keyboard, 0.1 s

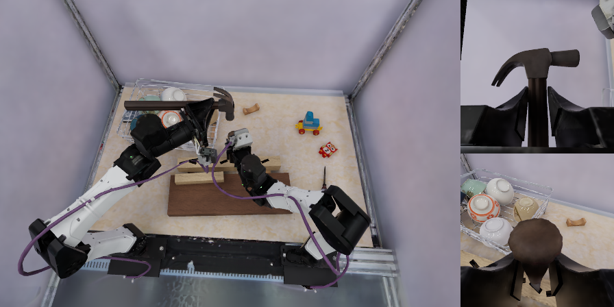R 8 781 457, -32 4 95, 95 -4 32, 30. L -53 564 433, 86 -1 50, 1 100 -1, 27. Camera 987, 0 89 46, 100 0 0

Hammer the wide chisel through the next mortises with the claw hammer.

R> x30 L> a21 f5 s3 k2 q2 l1 x27
